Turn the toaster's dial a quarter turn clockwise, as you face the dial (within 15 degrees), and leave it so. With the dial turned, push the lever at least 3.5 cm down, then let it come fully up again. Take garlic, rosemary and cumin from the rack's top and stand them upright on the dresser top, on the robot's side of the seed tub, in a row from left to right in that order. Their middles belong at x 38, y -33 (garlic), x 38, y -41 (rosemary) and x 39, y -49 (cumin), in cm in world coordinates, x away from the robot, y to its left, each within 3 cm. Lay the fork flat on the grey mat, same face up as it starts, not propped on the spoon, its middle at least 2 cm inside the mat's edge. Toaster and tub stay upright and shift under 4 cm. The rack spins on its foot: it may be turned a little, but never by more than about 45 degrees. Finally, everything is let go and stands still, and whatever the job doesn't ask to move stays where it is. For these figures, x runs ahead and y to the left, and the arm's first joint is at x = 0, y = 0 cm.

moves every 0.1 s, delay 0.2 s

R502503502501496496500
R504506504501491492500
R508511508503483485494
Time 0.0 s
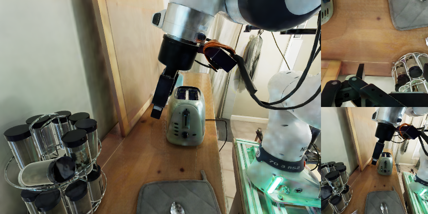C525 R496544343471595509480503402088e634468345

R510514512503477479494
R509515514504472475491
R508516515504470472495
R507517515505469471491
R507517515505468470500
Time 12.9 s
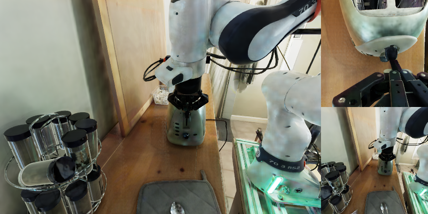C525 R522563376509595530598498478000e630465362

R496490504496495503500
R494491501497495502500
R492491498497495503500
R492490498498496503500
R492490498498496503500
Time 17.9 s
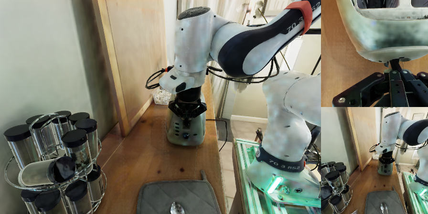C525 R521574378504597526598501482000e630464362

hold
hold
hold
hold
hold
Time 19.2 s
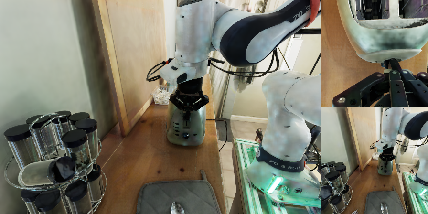C525 R522566378506596527598500481000e633466363

R453505428486520511507
R440516423484524513511
R432522423484526513500
R428525423484528513513
R426525423484528513508
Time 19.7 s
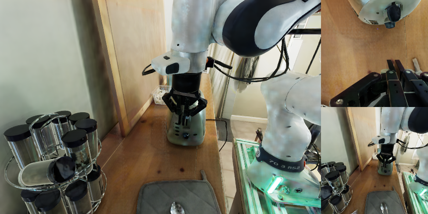C525 R513565358498599512592507461010e629465363

R425525422484529514512
R425525422483529514506
R425525422483529514516
R425525422483528514512
R430527427484527514509
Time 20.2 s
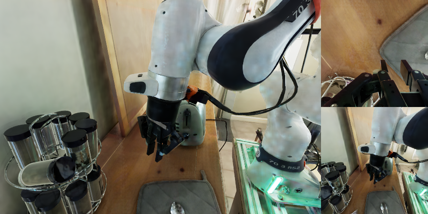C525 R491574332482598497571511430028e607459358

R435530432484526514500
R450535451487522513500
R462536468490518512500
R474528482493512508500
R480520489494509506500
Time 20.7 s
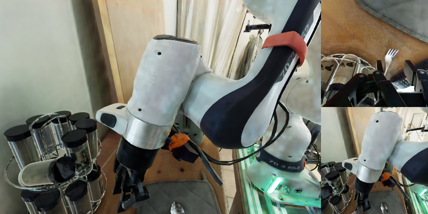C525 R472587309462592491541508409038e583460350

R483512491495506506500
R485504490496504505500
R487500490496502504500
R488497489497500503500
R488495489497499503500
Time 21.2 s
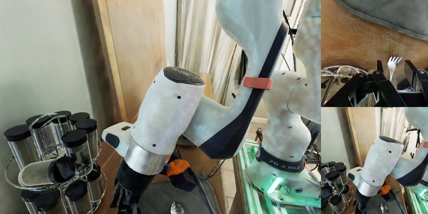C525 R470594309458590492533507406038e573463348

R488495490497499503500
R489496491497499502500
R491497493
R494499495
R496500497
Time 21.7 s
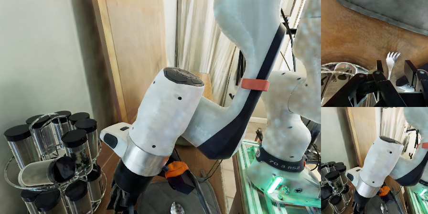C525 R469594307456589491532506406038e572463348

R499500498
hold
hold
R501499502
R501500502
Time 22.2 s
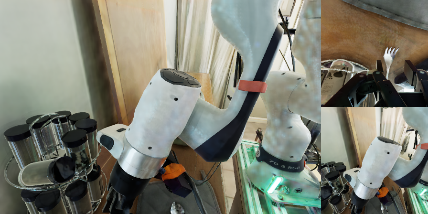C525 R467594306456589489532505405038e571464348

R501500502
R502500501
hold
hold
hold
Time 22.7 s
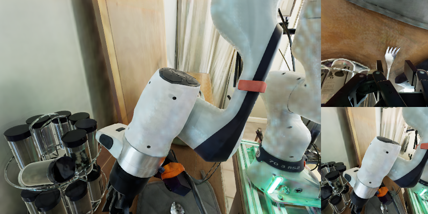C525 R467594306456589489533505406038e571464348

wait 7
R499501500
R498504500
R497506500
R496509499
R495511499
R495512498
R493513498
R492513497
R490512497
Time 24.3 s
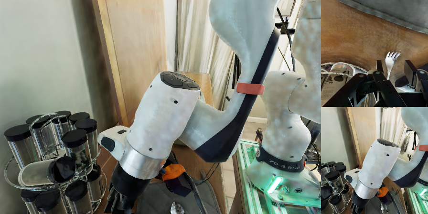C525 R468596306456589489534505406038e570464347

R489513496
R489513496
R490512496
R490511497
R491510497
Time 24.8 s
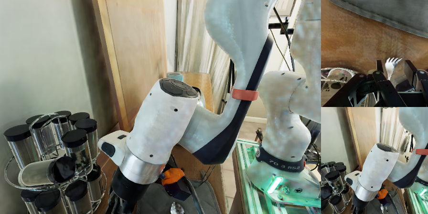C525 R467599306456589489534505406038e567465346

R491510498
R492510498
R492510498
R492510498
R492510498
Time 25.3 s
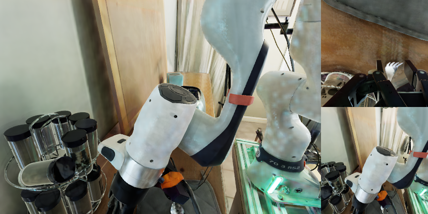C525 R467601306457589489534505406038e565466344

R492510498
R493509498
R493509499
R494509499501502500462
R494509499501502500462
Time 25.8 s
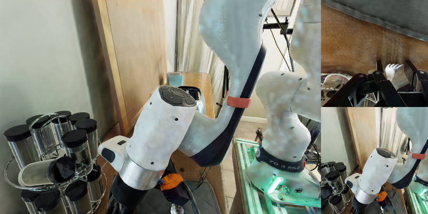C525 R466602306456589488534505406038e564467343

R494510499501501500465
R495510501501501500474
R497510502501501499481
R499510502501501499481
R500510502501501499481
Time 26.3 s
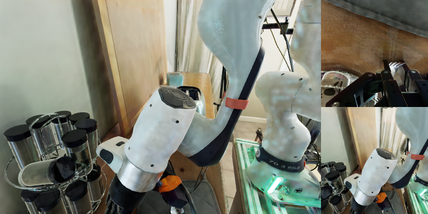C525 R465601305455588488533505406019e564468342

R500500500500500500490
R500500500
hold
hold
R506492501
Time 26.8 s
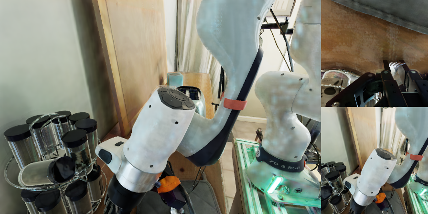C525 R464601305454588489533505406019e564468342

R513484502
R529475505
R545466508
R552461512
R555458515
R547463515
R539469513
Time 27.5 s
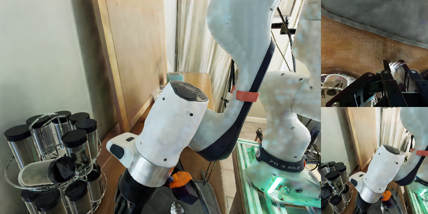C525 R472598305456589488533504406019e570465345

R527477510
R518482507
R511485505
R508487505
R506488504
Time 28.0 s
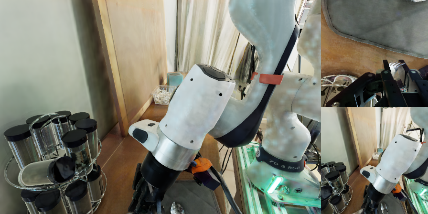C525 R482593308455589488532503405019e581460352

R506488504
R505487504
R504488503
R502491503
R501496502
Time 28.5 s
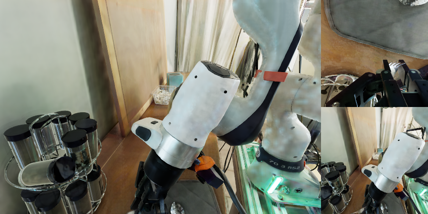C525 R483591309455589489532504406019e583460353

hold
R499503499
R498503498
R498503498
R497503498
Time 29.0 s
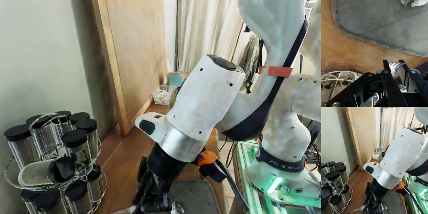C525 R484589310454588489533505406019e587459354

R497503499
R497503498
R497502498
R497501498
R497499498
R497499498
R498499498
hold
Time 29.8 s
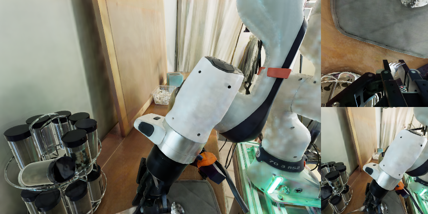C525 R484590310455588489533505406019e586459354

hold
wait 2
R503500503500494500490
R506500506500489500490
R512500513500479500490
R519501519500472500490
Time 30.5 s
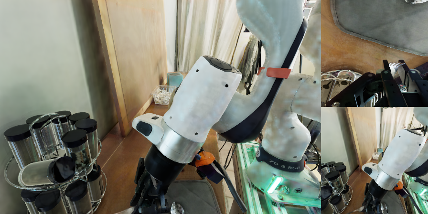C525 R483589309455588488535505407019e585459354

R525500523500465499490e510504571
R532498525500458499490e513510597
R538499525498453498490e517519619
R544502525497449495490e520531634
R548506520496449493490e522541635
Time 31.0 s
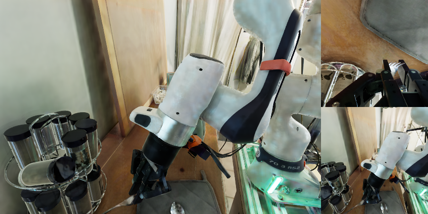C525 R482588317457588480559511420019e586460363

R548506511494451493490e522549627
R541509500492459495490
R532513494492468496490
R522519490494479498490
R515523490496487498490
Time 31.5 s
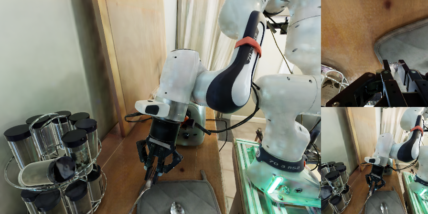C525 R492591330476590465591509460019e591468395

R510521491498492498490
R506518492499495499490
R503512494
R502508495
R501506497501498501519
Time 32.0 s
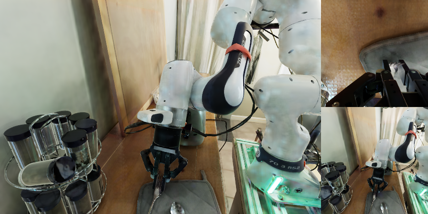C525 R496597328483589457596505472019e588474404

R501504498501499501519
R501504498501499501519
R502504498501499500511
R503505499
R502504498
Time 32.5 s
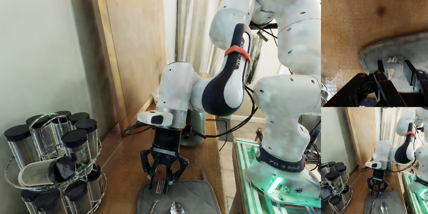C525 R496598327483589457596505473037e586474404

R502503499
hold
hold
hold
hold
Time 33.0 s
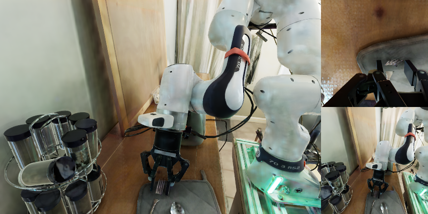C525 R496599327484589457596505474038e585474404

hold
hold
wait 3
R500486499
R500472499
R496453499501510498500
